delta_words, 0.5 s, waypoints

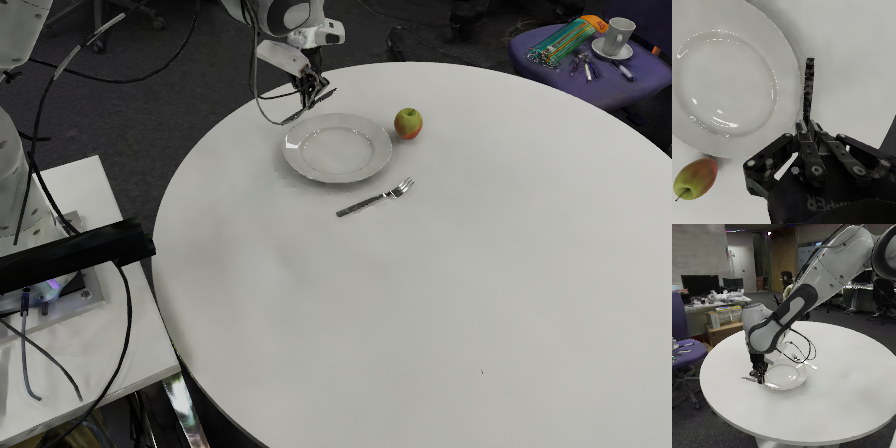R -67 789 1138, 0 100 -2, -75 1 66, 9. Camera 852, 0 73 68, 100 0 0

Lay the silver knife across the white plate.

R right 48 up 5 near 64 tipaway 1 ccw 37 close 9
